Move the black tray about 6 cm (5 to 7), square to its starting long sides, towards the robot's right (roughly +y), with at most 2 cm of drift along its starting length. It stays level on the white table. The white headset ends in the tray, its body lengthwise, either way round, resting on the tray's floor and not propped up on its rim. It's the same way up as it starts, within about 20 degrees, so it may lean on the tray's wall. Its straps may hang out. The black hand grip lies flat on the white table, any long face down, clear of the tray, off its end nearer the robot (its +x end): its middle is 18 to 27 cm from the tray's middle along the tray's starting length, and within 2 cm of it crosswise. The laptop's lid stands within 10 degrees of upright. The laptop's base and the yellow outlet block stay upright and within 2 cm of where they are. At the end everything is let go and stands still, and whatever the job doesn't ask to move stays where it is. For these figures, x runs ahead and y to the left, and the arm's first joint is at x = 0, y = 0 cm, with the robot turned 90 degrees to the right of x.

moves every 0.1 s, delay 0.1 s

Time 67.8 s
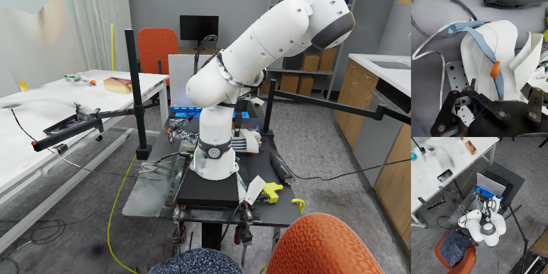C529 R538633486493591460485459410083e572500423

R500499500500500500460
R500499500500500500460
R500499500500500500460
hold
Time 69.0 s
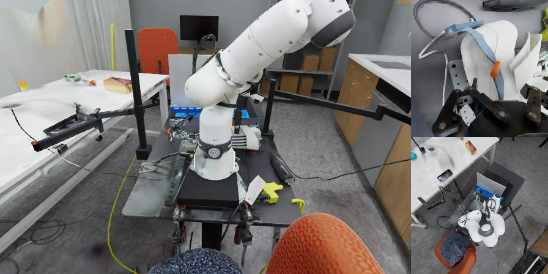C529 R538627487495592462484461409080e569498419

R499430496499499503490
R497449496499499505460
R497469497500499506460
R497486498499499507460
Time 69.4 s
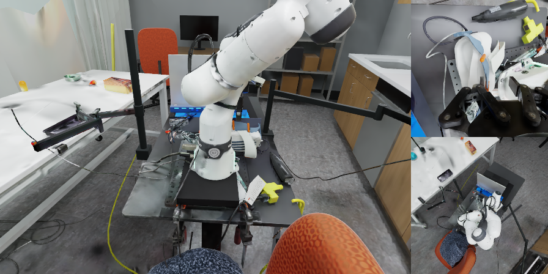C529 R539610487498592461482461410051e563495409

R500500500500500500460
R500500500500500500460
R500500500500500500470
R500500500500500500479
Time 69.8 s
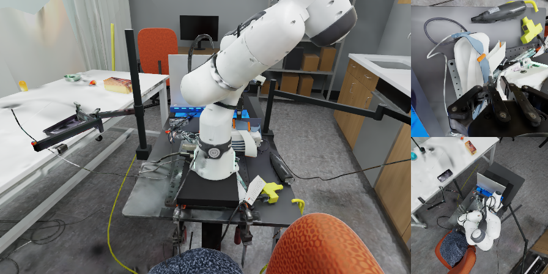C529 R539609487498592461482462409016e563496407

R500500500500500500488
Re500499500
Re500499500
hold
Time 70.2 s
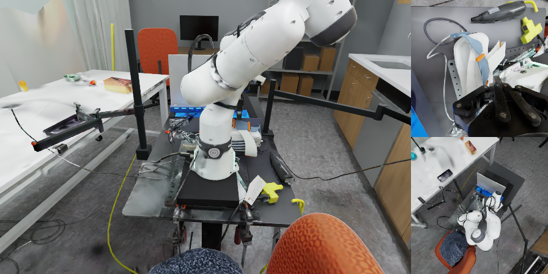C529 R539609487498592461481462409000e563496407

R504499506506502505540
R508498511512505509540
R510498514517506512540
R510498514519506515540
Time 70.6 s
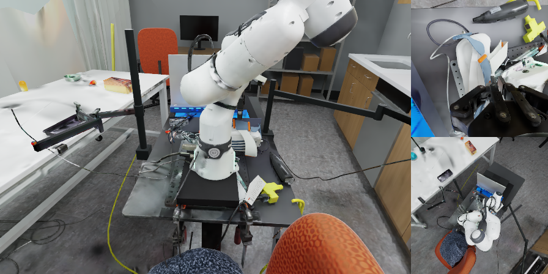C529 R541609488496594465479465409016e563497404

R505499511516504513540
R498504508512501511540
R494507506509499508540
R492510505507498506540e508521486
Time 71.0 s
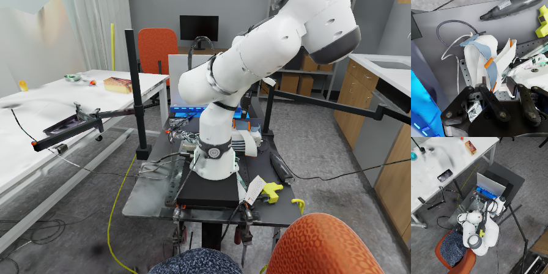C529 R544609491486597478476475406051e562504393

R493511504506498505532e508518490
R495511503505499505524
R495509503505499505515
R496506503504499504506
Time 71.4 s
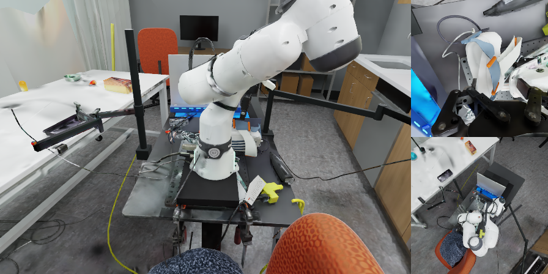C529 R544612491484597481476478405085e563507391

R496503503503499504500
R497502503503499503500
R497502503503499503500
R497502502503499503500
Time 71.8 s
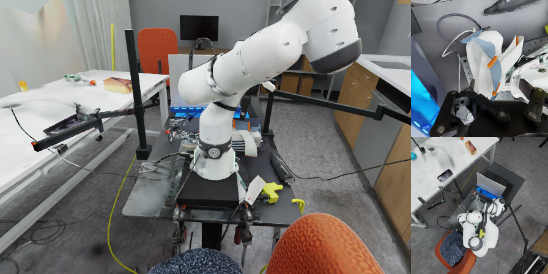C529 R543613491483597482476479405088e564508391

R498501501502499503500
R498500501502498503500
R499500501
hold
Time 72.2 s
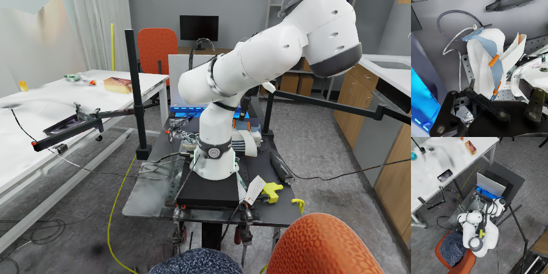C529 R542613492480597484478480405088e564509390

hold
hold
hold
hold
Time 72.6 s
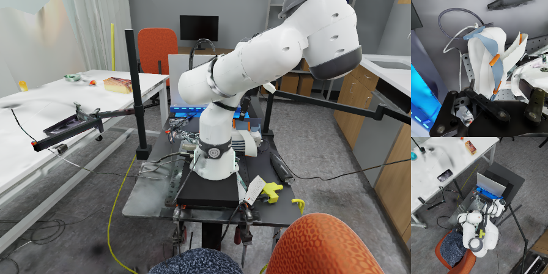C529 R542613492479597485479481404088e564510389

R499512497
R497524495500500499500
R494530494
R493532493
R494528493
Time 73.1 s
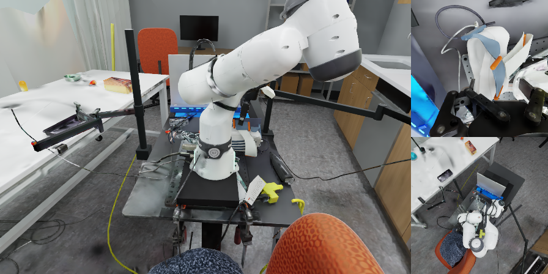C529 R541619491479597486479482404088e565511389

R496524493498501497500
R498516495497502497500
R499515497497502497500
R500514498497503497500e507496514
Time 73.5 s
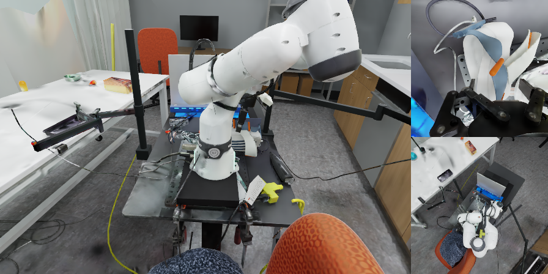C529 R539625489479597487481482403088e566511390

R500515498498503497500e508497513
R500511499498503497500
R499510500498503498500
R500510500498503498500
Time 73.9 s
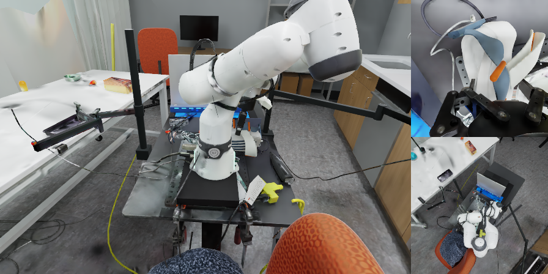C529 R539629488479597486481482404088e567511391

R500511500498503498500
R500512500498503497500
R501510500498502497500
R502507500497502497500e506497511
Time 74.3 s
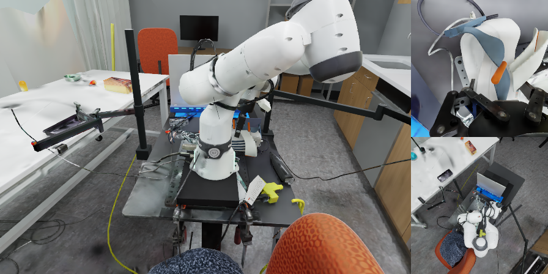C529 R538631488479597487481483403088e568512392

R502504500497503497500e504497510
R503503500497503497500
R504502500498503498500
R504502500498503498500
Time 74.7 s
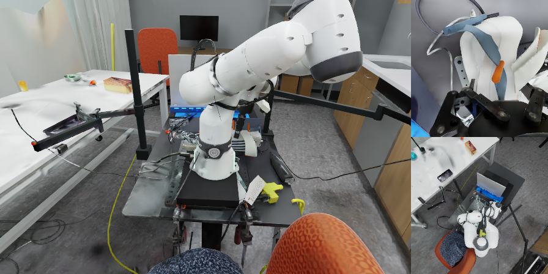C529 R538632488479597487480482404088e569512393

R504502500498502498500
R504502500498501498500
R503501500
R503500499
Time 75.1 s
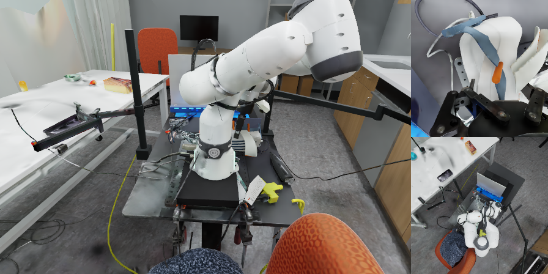C529 R538632488480597486478482404088e569512394

R502500499
R501500498
hold
hold
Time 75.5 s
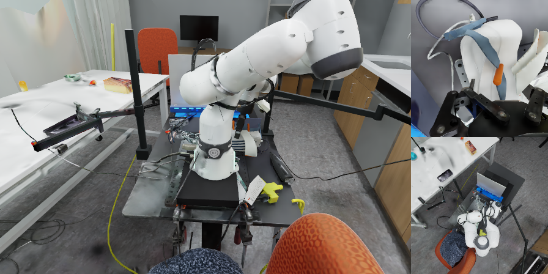C529 R539633488481597485478481404088e570511395

hold
R499499499500500501460
R499499499500500501460
R499499499500500501460
R499499499500500501460
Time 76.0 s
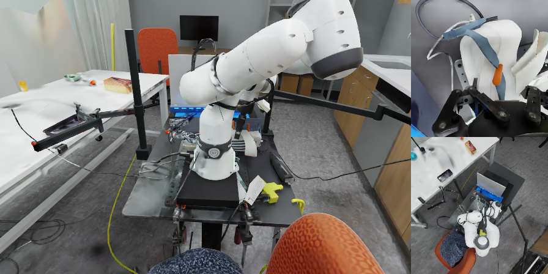C529 R539633488481597485478481404079e570511395

R499499499500500501460
R499499499500500501460
hold
hold
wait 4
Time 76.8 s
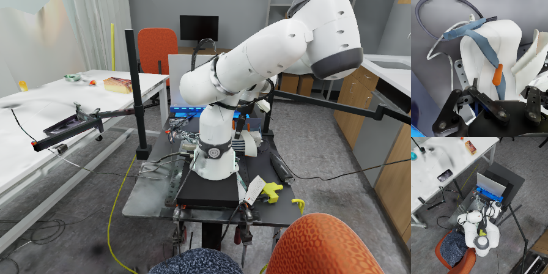C529 R539633488481597485478481404079e570511395

hold
R498499501
R498499502
R498499502
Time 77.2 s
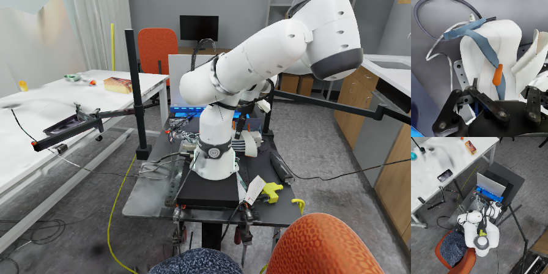C529 R539633487481597484478480405079e569512395

R498499502
R499499502
R499499502
R500500502
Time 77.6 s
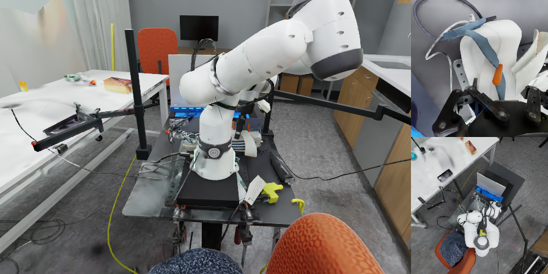C529 R539633488480597485478480404079e569512395

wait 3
R501495502
R502489504
R503482505
R505477506
R508470507
R509465507
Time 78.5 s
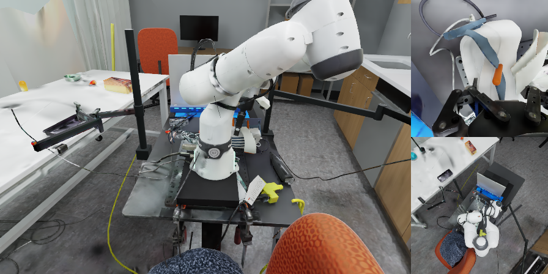C529 R538628489480597485478480404079e569511393

R510460508
R510457509
R509456510
R509456510
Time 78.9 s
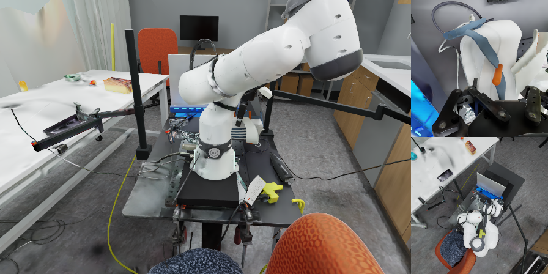C529 R540617491480597485478480404079e566511390

R507468507
R506481505
R505491502
R504496500
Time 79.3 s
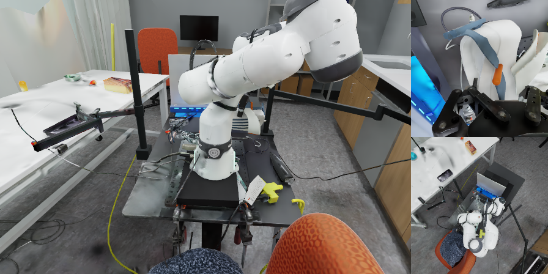C529 R541609493480597485478481404079e565512389

R504496500
R504497501
R504497501
R503497501
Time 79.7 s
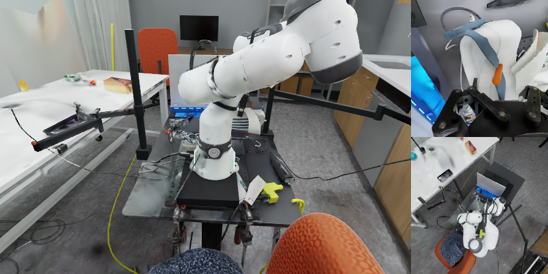C529 R541608493480597485478481404079e565512388

R501498501
hold
hold
hold
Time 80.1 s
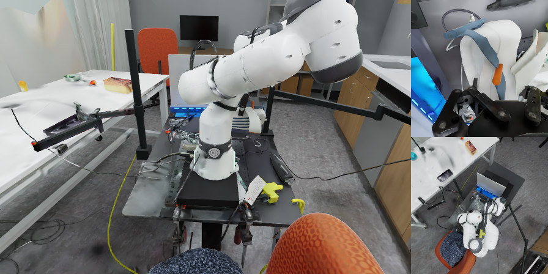C529 R542607493480597485478481404079e565512388

hold
R502480505
R504459510
R504443515
R503435519501501499490
R498436521
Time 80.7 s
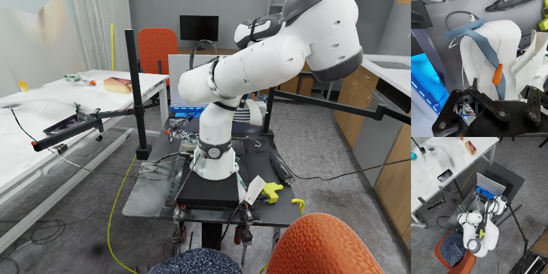C529 R542596495480597485478480404079e565511389

R494439522499502500490
R487442524499503500490
R483444525498505500490
R478447527497507500490
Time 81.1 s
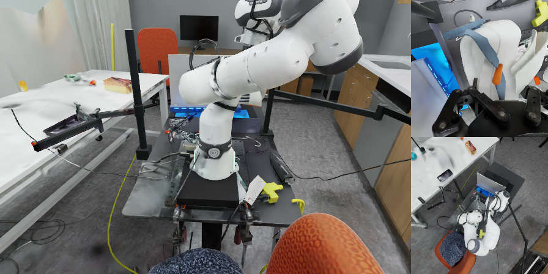C529 R539577501479597486479482404079e565509392

R474449528496508499490
R469452530496509498490
R466453531495509498490
R461455532495510498490
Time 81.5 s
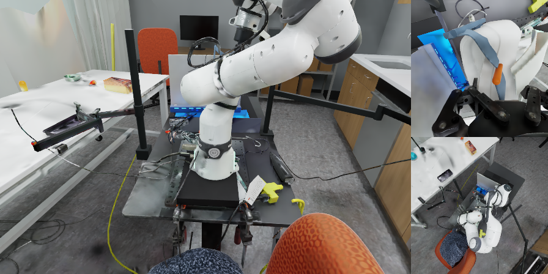C529 R530561507475596487475481405079e567505399

R459457533495511498490
R456460534495512497490
R455462535495512497490
R457468534495512497490
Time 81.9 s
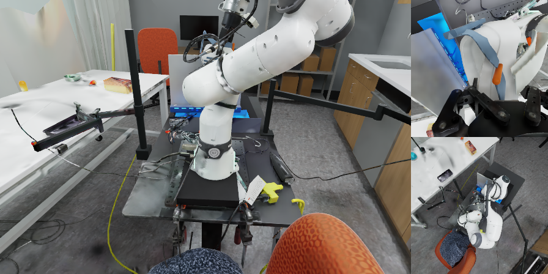C529 R516548514472595487470478407079e565497409

R460473533496512497490
R466479532497511497490
R466482532497511497490
R464484532498512498490
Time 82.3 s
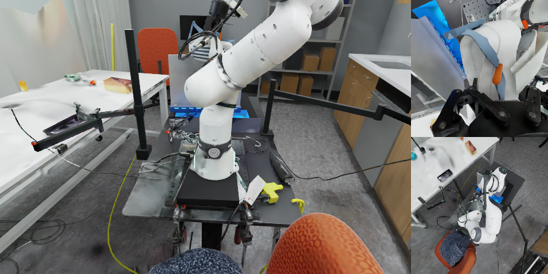C529 R503539519471594485465475410079e561490418

R464485532498512498490
R462487532499513497490
R460488532499513497490
R462490531499513497490e475482529
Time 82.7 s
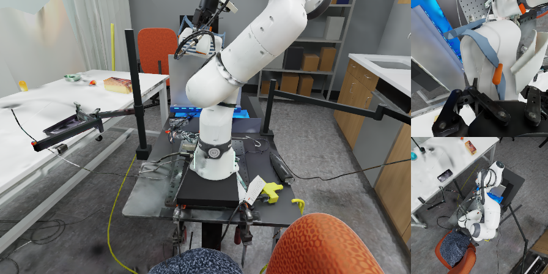C529 R491534524469594485460473413079e556486424

R460492532498513498490e474482530
R458493532498513498490
R459494532499513498490
R459496533499513498490
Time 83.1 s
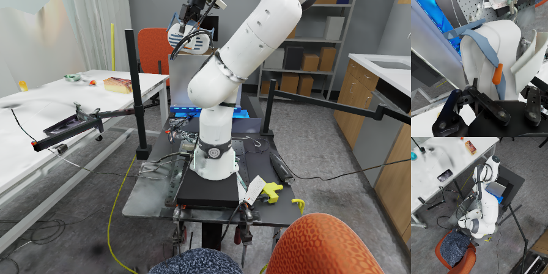C529 R479530528467593486454471416079e551482430

R458498533499514498490
R458499532499514498490
R457500533499514498490
R456501533499514498490
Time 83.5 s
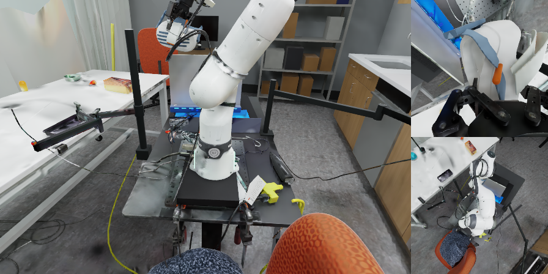C529 R466528532466593487449470420079e544478436

R457501533499514498490
R457502534499515498490
R456502534499515498490
R457502534499515498490
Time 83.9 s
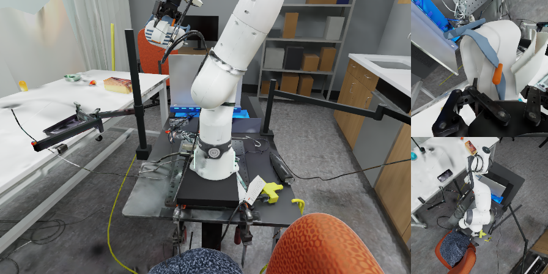C529 R452527536464592488443468424079e535475440

R457502534499515498490
R456503535499515497490
R458503534500515497490
R457505534500515497490e453497518
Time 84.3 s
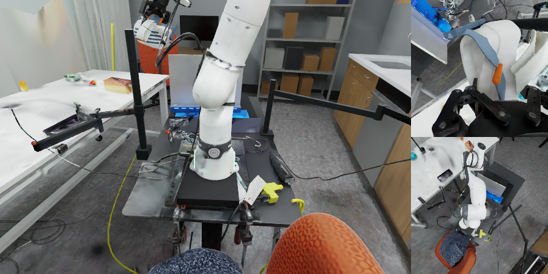C529 R438527539462592488438465430079e525473445

R456506533500516497490
R460506531500515498490
R459507529501516498490
R459508528501517497490
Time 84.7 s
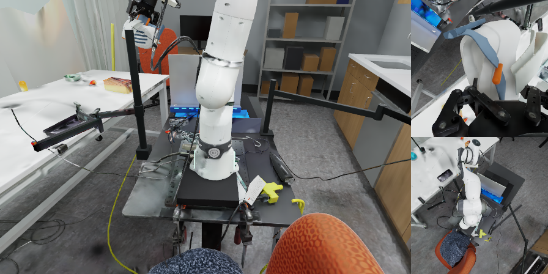C529 R424527542460591490433463436079e514473448

R462509527501516497490
R461511525501517497490
R459513525501517498490
R463512523501517498490
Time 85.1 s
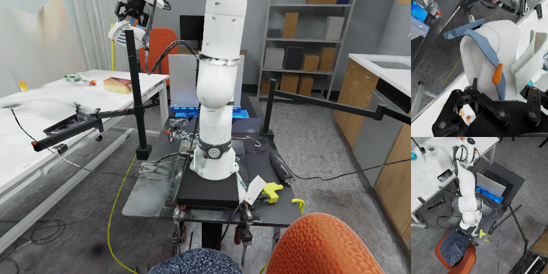C529 R411529544459591492427462443079e504473450

R461514521501517498490
R460515519501518498490
R463515519501517498490
R463517517501518498490
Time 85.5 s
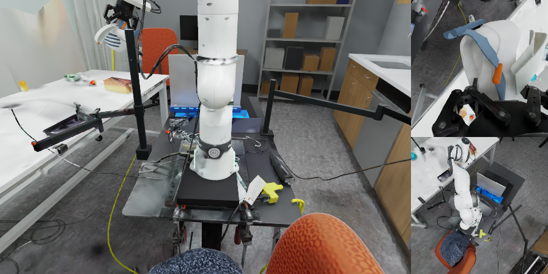C529 R398532544458590494422461451079e496474450

R462519516501518498490
R465518515502518498490
R464520513502518498490
R463521511502519499490
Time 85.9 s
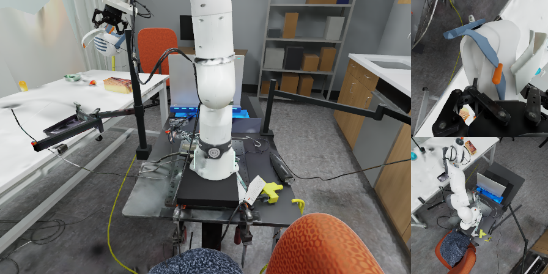C529 R385537542457590498417460460079e488476450

R465521511501519499490
R465523510501519499490
R465525509501519499490
R465524509502519499490
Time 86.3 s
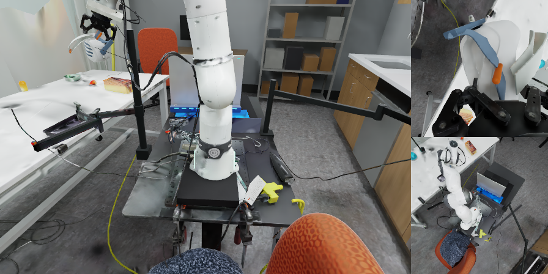C529 R374542538457590501413460471079e482478448

R465526509502519499490
R465527508502519500490
R468527510502519500490
R468529511502519500490
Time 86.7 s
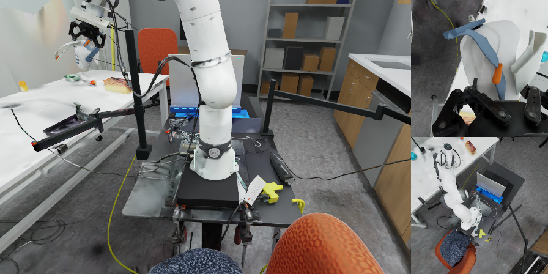C529 R362549534458590505410459483079e474481447

R469531511502519500490
R471529513503518500490
R472531513503518500490
R472533514503518500490
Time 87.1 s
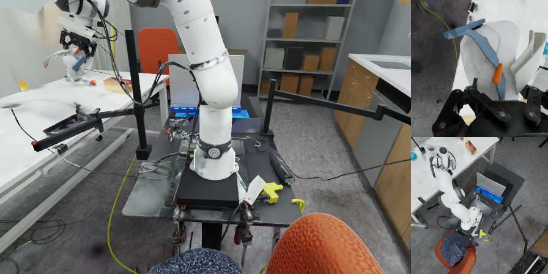C529 R352558530458591509409459495079e467485445

R475531515503517500490
R475534516503517500490
R475536516504517500490
R478533517504516500490
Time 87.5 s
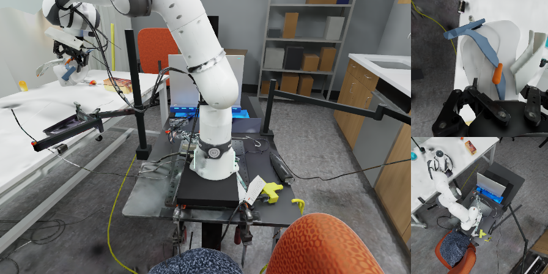C529 R344568527460591512409459506079e459490443

R479536518504516500490
R479539519504516501490
R482536520504515501490
R483539521504515501490
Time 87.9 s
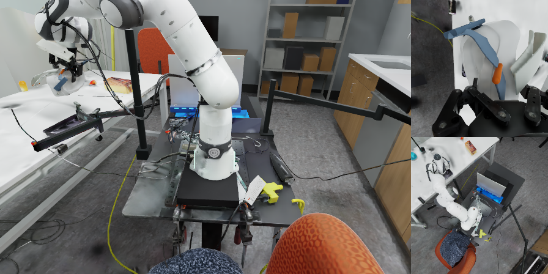C529 R337579525462591516410460515079e452496441

R484541521505515501490
R485538521505514501490
R486541522505514501490
R487542522505514501490
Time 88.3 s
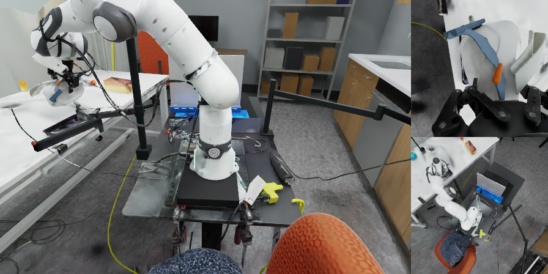C529 R332591524464591519412460524079e446504440

R489540523505513501490
R492529524505511501490
R494524525505510501490
R496520525505509501490
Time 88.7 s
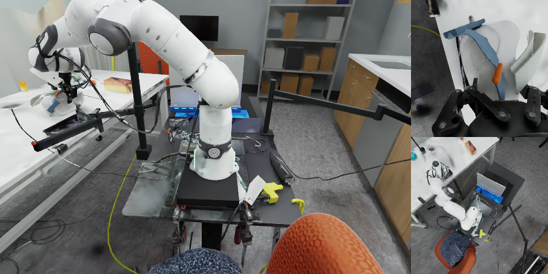C529 R329603524466591522413461531079e440512440

R497517525504508501490
R498516525504508502490
R498514525504507502490e490521503
R499512525505507502490e491519503
